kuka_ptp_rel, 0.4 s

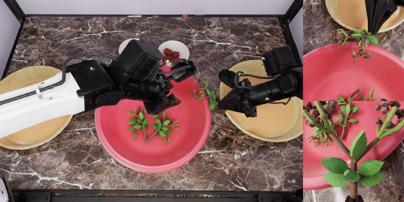R joints 16 93 56 -38 -46 -45, 280 -206 98, 1 75 -66, 91 -28 -31, 6. L joints -56 107 92 -29 9 9, 269 -47 186, 24 -67 -71, -94 -35 1, 47. Camera -2 2 706, 44 1 -90, 1 -100 -1

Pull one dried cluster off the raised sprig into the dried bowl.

R: PTP_REL {A1 0.05, A2 0.32, A3 0.02, A4 0.06, A5 -0.32, A6 -0.74}
R: GRIP(0.0)
L: PTP_REL {A1 0.12, A2 0.08, A3 -0.19, A4 0.31, A5 0.52, A6 0.24}
L: GRIP(48.1)
